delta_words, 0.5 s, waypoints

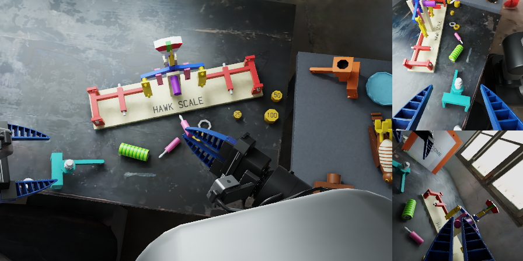R -9 725 209, -81 7 58, 36 -73 59, 11. L -282 739 163, 73 66 17, 27 -4 -96, 81. Camera 869, 0 96 29, 100 0 0

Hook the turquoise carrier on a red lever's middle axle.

R right 0 close 11 L left 14 down 38 near 1 tipnear 4 cw 9 tipleft 34 open 1
